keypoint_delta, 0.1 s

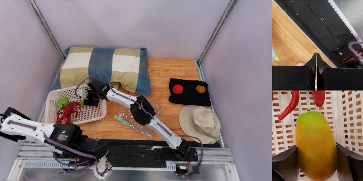R -295 890 480, -75 67 4, -15 -22 96, 57. L -141 718 127, 38 92 -10, -68 20 -71, 0. Camera 919, 2 84 54, 100 -2 0

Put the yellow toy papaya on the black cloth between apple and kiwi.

R501500499495491540507510460 L500500500
